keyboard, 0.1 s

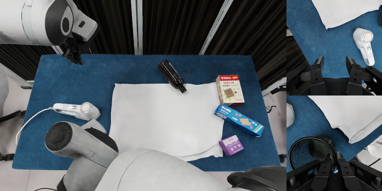R -201 755 66, -1 100 -1, 73 0 -69, 5. L -222 573 389, 0 100 0, -42 0 -91, 46. Camera 857, 0 93 37, 100 0 0

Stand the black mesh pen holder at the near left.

R> f4 x5
